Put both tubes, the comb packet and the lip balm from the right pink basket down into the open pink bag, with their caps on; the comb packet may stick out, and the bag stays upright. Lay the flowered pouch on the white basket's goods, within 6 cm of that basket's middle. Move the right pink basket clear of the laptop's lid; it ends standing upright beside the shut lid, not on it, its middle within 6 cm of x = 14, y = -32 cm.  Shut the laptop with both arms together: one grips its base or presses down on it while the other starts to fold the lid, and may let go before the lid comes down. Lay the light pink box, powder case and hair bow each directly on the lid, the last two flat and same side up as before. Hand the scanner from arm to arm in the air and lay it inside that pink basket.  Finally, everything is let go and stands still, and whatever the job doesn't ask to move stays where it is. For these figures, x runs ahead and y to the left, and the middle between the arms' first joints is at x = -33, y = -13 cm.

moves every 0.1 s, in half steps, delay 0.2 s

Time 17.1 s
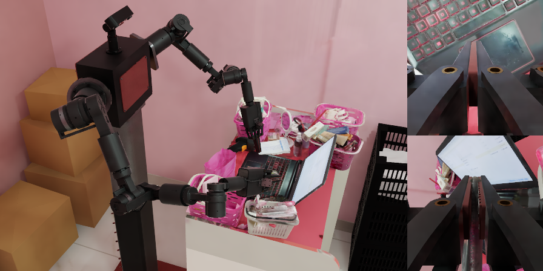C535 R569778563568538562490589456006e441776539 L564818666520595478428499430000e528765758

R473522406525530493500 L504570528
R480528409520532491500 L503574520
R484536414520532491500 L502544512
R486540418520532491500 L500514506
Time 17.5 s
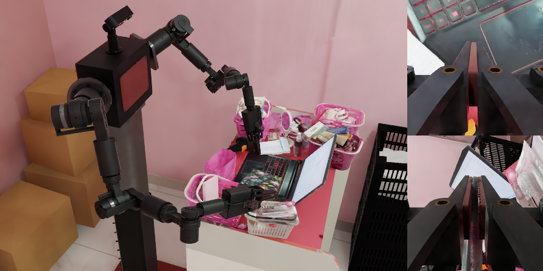C535 R564782543583523550488596475006e429785545 L565831672520596479430499428000e526767763

R490542438516524492500
R494542460511514494500
R498544475509508497500
R500544481509508495500
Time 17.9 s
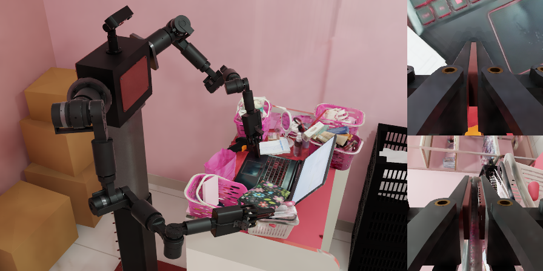C535 R561791530592514538491599486006e423789553 L565833673519596481431499428000e524768764

R499526492506504498500e487504500
R499508498e489502493
hold
hold
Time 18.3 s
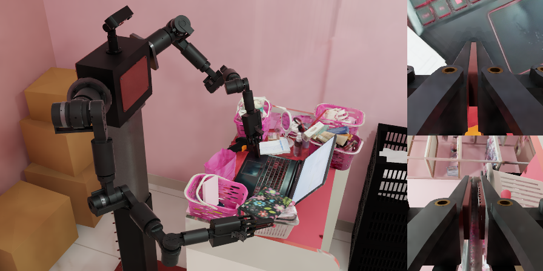C535 R561796527593511535492599490006e422790554 L565833673519596481431499428000e524768764

hold
R500498500502500499529 L500502500
R500500500502500499529 L500504500
R500500500500500500522 L500506500
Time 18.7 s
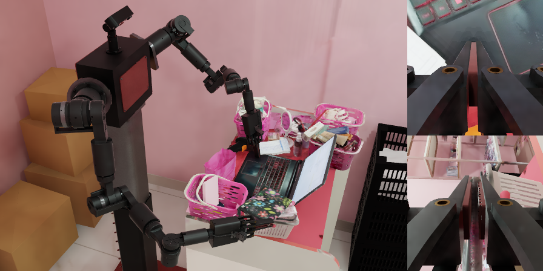C535 R561796527593510535492599491012e422790554 L565833673520596480431499428000e524768764

R500500500500500500505 L500506500
L500506500
Re488502491 L501506502
Re488502490 L498506501
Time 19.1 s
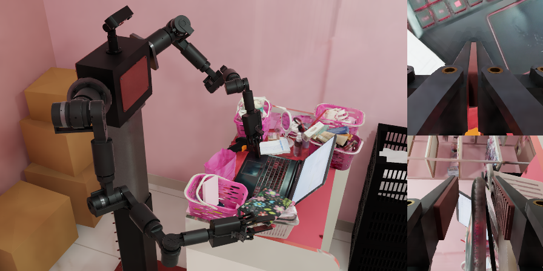C535 R561796527593510535492599491033e421790553 L565833673520596480430499428000e524768764

L498506501
L500506500
L501506502
L500506500
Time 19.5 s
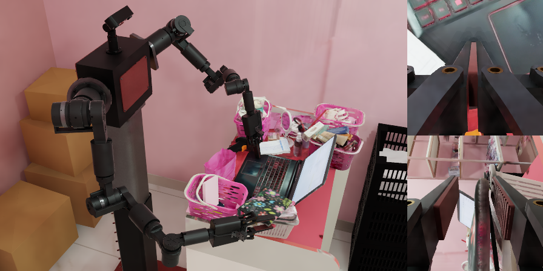C535 R562795527593510535493599491033e421790553 L566834673520596480431500428000e524768765

L500506500
L500500500
L500500500
L499502503
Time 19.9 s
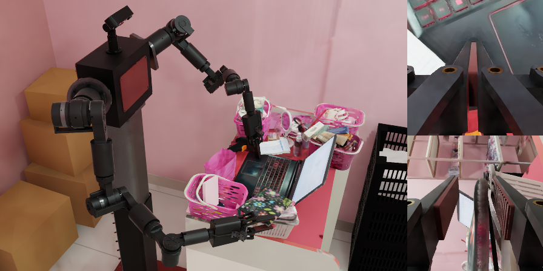C535 R562795527593510535493599491033e419790552 L566834673520596480430500428000e524769765

L499498503
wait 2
R477494489 L500502500
R453488481 L498506501
R455474482490498497500 L498504501
R467462486482494496500
R487444494469490492500
R502430499460488489500
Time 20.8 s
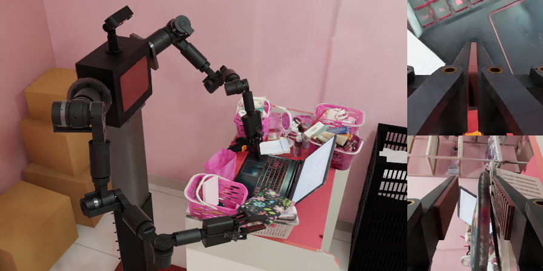C535 R553791525592511537494599486033e416791549 L566834673520596480430500428000e524769765

R521442512455486486500e509484448
R533458522450484486500e517482453
R562480542441480483500
R585490555429478481500
